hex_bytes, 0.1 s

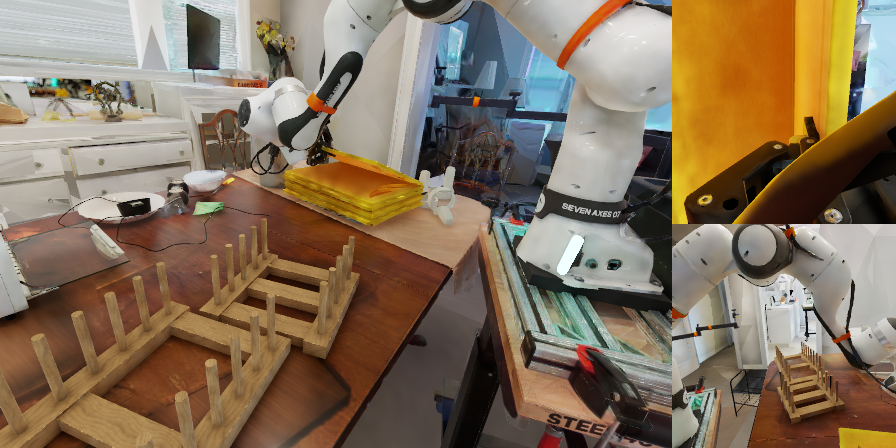R 4 221 1054, 64 37 67, 27 -93 26, 13. Camera 420, 3 41 91, 100 -7 0

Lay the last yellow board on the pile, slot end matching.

800800800800809801FE8
